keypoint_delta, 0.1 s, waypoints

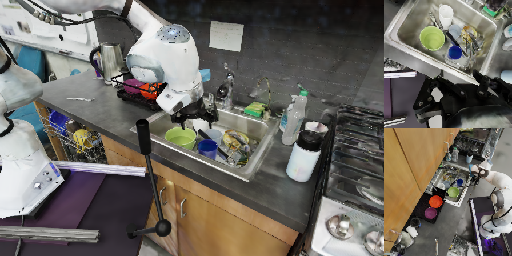R 22 384 598, 18 91 36, 98 -14 -13, 88. Camera 644, 1 54 84, 100 -1 0

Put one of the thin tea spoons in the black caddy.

R507497499504498507503498499
